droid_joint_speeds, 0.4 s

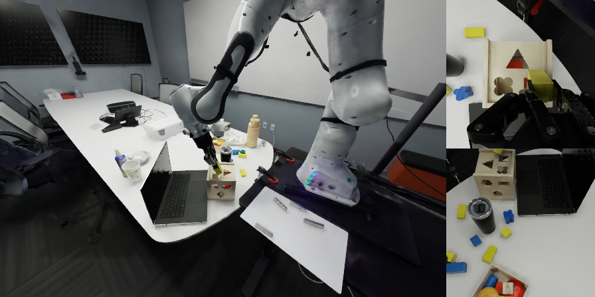R joints 16 23 18 -128 -12 127 0, 363 242 214, -30 -24 -92, -66 75 2, 29. Camera 5 608 628, 55 -64 -54, -75 -66 2

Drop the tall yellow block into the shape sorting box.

[0.00, 0.08, 0.00, 0.04, -0.05, 0.06, 0.04, 1.00]
